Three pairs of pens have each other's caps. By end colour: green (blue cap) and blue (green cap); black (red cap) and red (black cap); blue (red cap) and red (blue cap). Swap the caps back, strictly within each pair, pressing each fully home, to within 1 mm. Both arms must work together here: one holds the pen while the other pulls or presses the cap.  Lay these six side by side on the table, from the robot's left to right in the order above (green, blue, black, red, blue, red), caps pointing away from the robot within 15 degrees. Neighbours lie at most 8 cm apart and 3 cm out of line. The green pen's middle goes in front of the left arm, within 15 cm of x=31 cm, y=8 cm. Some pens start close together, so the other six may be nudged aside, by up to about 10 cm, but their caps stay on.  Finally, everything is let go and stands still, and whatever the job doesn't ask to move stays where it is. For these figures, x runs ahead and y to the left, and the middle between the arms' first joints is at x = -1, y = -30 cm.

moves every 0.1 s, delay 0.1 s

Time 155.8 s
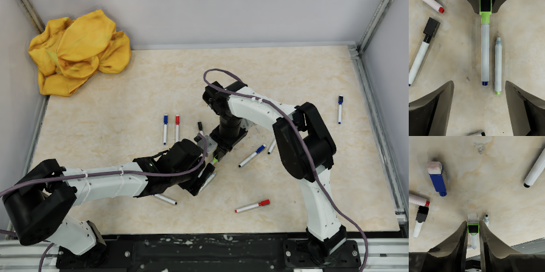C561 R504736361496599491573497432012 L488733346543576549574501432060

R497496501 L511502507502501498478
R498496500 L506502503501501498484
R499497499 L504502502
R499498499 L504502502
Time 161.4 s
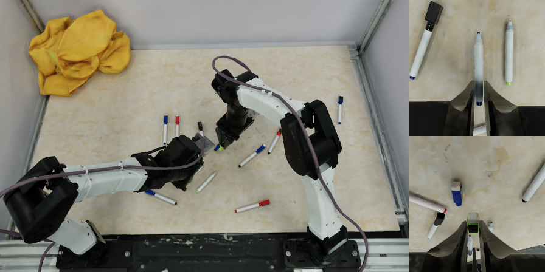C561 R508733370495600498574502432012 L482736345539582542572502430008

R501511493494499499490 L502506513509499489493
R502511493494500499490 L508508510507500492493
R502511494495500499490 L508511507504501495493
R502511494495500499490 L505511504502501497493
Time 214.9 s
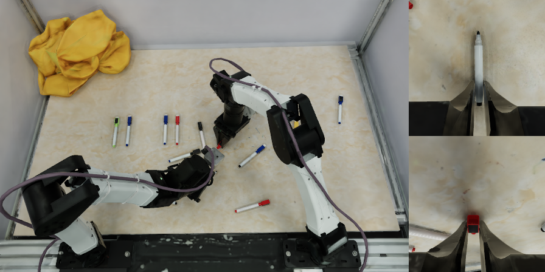C561 R507744376495599491573497432012 L493741341546574550574501432008

R499498501501500500515 L499501499500500501519
R499498501501500500515 L499501499500500501519
R499498501501500500514 L499501499500500501517
R499498501
R499498501
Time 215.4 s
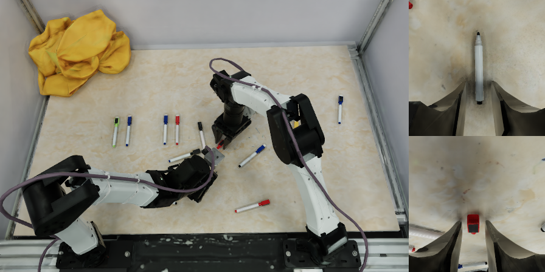C561 R507744376495599491573497432026 L493741341545574550574501432026

R499498501
R499498501
R499489501 L499491500
R499480501 L499482500
R499471501 L500472500
R500465499 L504460502
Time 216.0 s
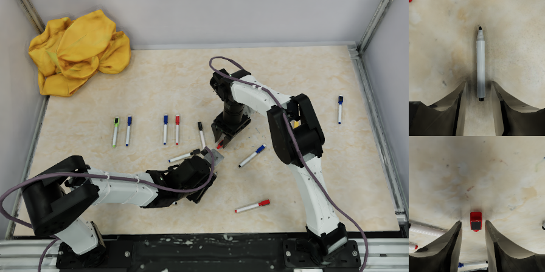C561 R506742378495600492573499432026 L491742340543576549574502432026

R518468497499501500518 L506458516502493497500
R535471498499502500518 L505463527502486497500
R550474498499503500529 L499473541501475498506
R559476499500504500517 L494479552500467499506
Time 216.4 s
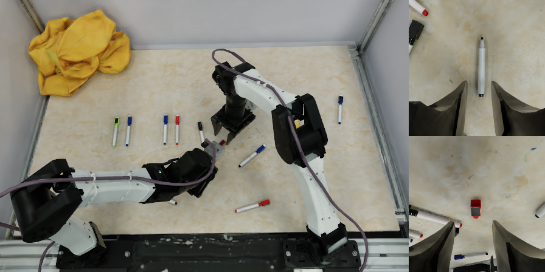C561 R508737379494600492573499432043 L492733342543574551576502435026

R543482497500502500512 L490487560500460500507
R522488494 L489490562500458500500
R507492493 L488495561501457500505
R500494490499497500500 L486499560501457500500
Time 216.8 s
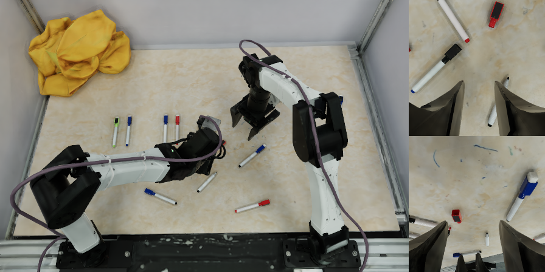C561 R523732381493600493568500427060 L492730360521575563594502467034

R500494490 L486503553502461500500
R500494490 L485506546502465500500
R500494491 L487501529502476500500
R499493494 L489495518502485500500
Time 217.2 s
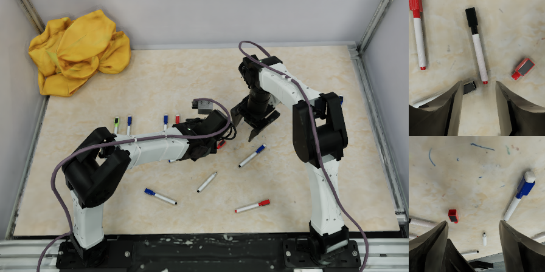C561 R524732380494599492570499428060 L491734374497575566600503501036

R499495497 L492490509502491500500
L495487509502495500500
L497487509502496500500
R501503500 L497488509502497500500
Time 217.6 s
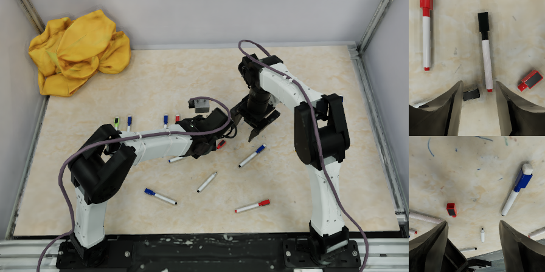C561 R523730379493600493570500429060 L489735376492575566600503509036

R500502500 L497490508502497500500
R500502500 L496494505
R500502500 L497497502
R500502500
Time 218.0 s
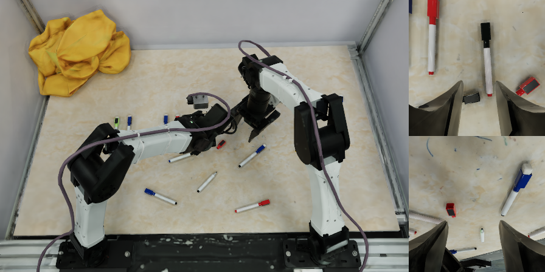C561 R523730379493599493570499429060 L488733378490574567599503512036

L501498500
L502498501
L502498501
L502498500
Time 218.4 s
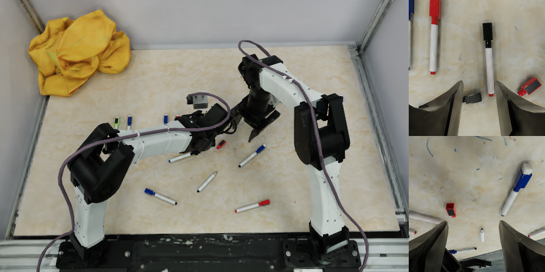C561 R523730379493599493570499429060 L488733378489574567599503512036

hold
hold
L506504501501498499500
L512509502501496498500
L515516503502495498500
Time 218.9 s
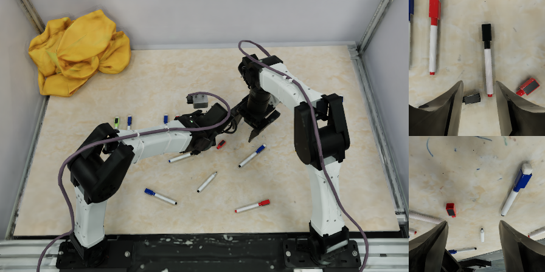C561 R523730379493599493570499429060 L489732378489573567599502513036

L513525503501495499500
L508528497500497500500
L505524497500499500500
L503516497500499500500
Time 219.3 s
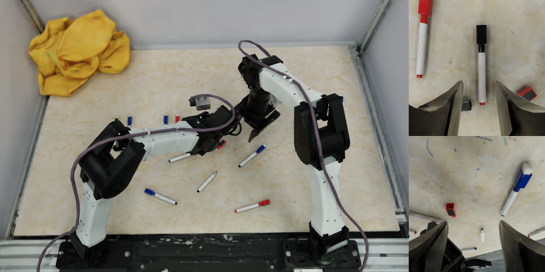C561 R523730379493599492570499429060 L491738380486573567598502518036

L500514496499500501500
L499515494
L499514494
L499513494
